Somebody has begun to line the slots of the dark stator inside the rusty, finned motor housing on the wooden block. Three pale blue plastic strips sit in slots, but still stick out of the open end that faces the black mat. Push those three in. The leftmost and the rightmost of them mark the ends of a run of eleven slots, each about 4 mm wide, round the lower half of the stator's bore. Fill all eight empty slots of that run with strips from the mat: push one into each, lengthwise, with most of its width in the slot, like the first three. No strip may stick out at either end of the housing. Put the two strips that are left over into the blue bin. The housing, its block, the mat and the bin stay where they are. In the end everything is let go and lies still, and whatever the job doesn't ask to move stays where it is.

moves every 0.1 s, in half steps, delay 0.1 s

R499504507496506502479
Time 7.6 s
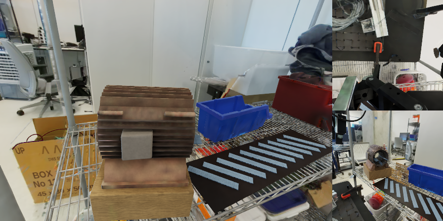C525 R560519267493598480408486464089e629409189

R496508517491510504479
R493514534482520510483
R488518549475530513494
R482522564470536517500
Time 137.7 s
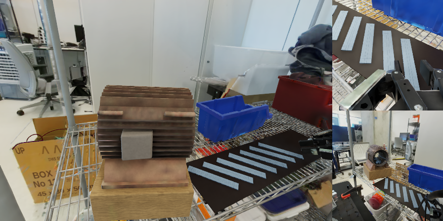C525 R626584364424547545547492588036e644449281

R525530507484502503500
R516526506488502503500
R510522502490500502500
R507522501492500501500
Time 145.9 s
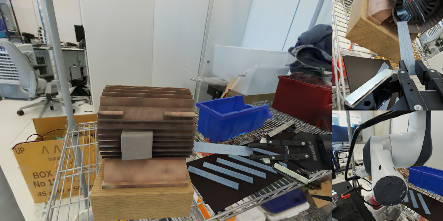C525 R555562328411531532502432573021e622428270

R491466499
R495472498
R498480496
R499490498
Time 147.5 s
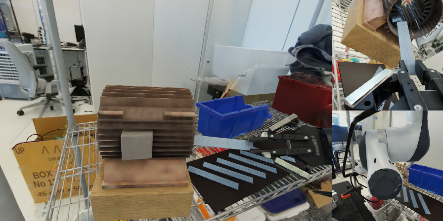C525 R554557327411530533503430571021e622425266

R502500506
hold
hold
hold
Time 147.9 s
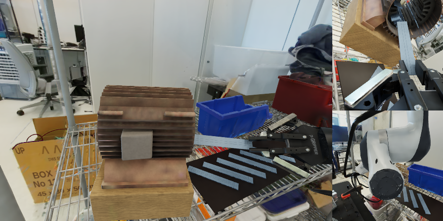C525 R554557328411529534504430571021e622425267

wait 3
R482502494
R468502492498498501490
R466502491
R459502491
R461502495
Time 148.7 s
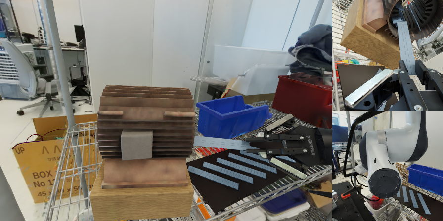C525 R551557327410529533503430571021e620425267

R466502497
R476504499
R480506500
R480506500
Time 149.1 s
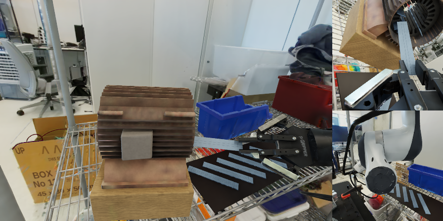C525 R547557326410528532504430571021e619426267

R478506501
R476506499
R476506499
R482508499
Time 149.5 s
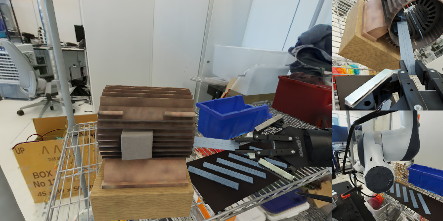C525 R545557326410528533504430571021e618426268

R489508500
R494508501
R496506502
R496506502
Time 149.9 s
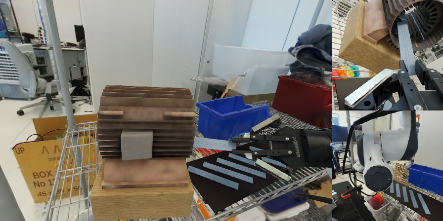C525 R543557325410528533504430571021e617426268

R496506502
R496504502
R496502502
hold
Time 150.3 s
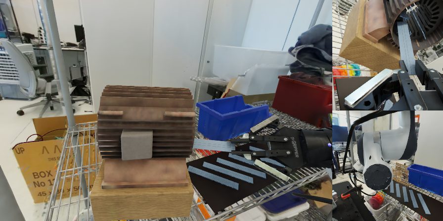C525 R543558326410529533503430571021e617426268

hold
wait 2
R497500499
R495502498
R493502499
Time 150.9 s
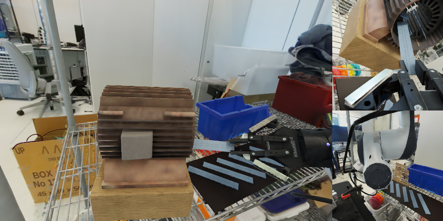C525 R542558326410530533503430571021e617426268

R493502499
R493502499
R496502500
R491502499
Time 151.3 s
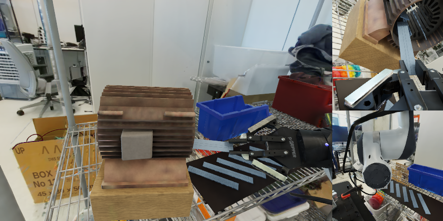C525 R542558326410529533503430572021e617426268

R487502499
R487502499
R490502498
R493502499
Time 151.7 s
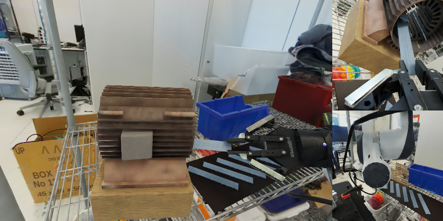C525 R541558326410529533504430572021e617426268

R495502498
R496502500
R495502498
R497502497
R497502499
hold
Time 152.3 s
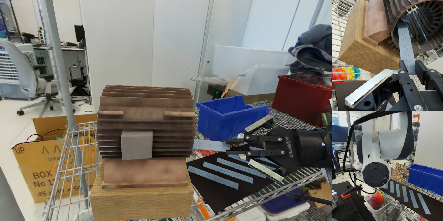C525 R540558325410529533503430571021e616426268

hold
hold
hold
hold
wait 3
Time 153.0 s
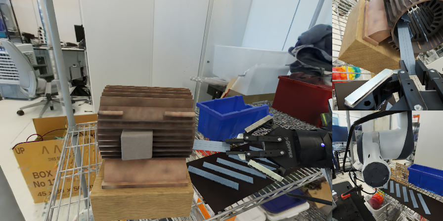C525 R540558325410530533503430571021e616426268

hold
R495498498
R488494498
R481492497499498498490
R475490498
R471490499499496498490
R468488501498496496490
